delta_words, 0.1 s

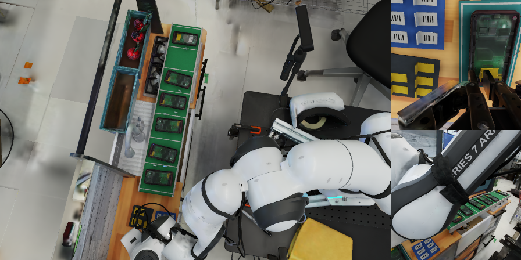R -192 1241 -138, -17 99 1, -6 0 -100, 15. Camera 1291, 0 97 25, 100 0 0

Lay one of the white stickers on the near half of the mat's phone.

R right 50 up 8 away 59 cw 2 close 1
